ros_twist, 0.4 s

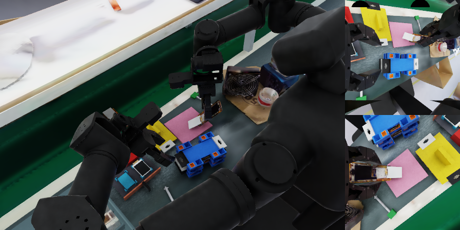R 340 -56 81, -7 -8 -99, 76 -65 -1, 52. L 302 183 110, -16 -55 -82, -96 28 0, 70. Camera -56 497 862, 47 -44 -77, -69 -73 0

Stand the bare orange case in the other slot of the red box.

right_twist: {linear: {x: -0.038, y: -0.033, z: 0.000}, angular: {x: 0.04, y: 0.01, z: -0.02}}
right_gripper: {position: 0.039}
left_twist: {linear: {x: 0.011, y: 0.003, z: 0.014}, angular: {x: -0.01, y: -0.08, z: -0.05}}
left_gripper: {position: 0.070}
